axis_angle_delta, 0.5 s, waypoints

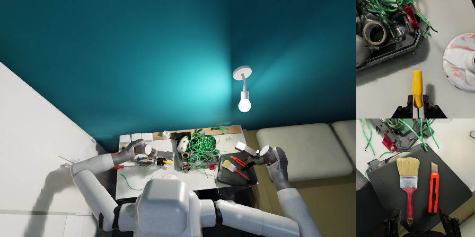R 257 -469 161, 6 18 -98, 77 -64 -7, 69. L 319 37 61, -11 -42 -90, -97 26 0, 16. Camera 8 -46 1265, 47 -2 -88, -4 -100 0

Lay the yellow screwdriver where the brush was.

right rotation: -0.85 0.53 0.03 0.1; gripper: 7.0
left position: -8.2 -11.7 4.4; rotation: 0.13 -0.11 0.98 3.0; gripper: 0.0
